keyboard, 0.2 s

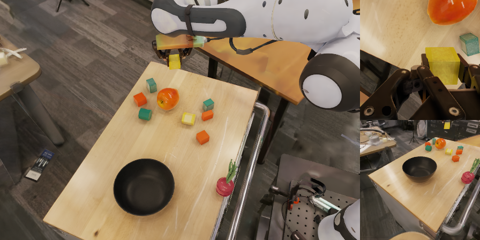R -19 677 751, 2 100 2, -99 2 -14, 39. Camera 817, 0 80 60, 100 0 0

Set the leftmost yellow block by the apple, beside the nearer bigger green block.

> a4 f25 w11 q2 x39
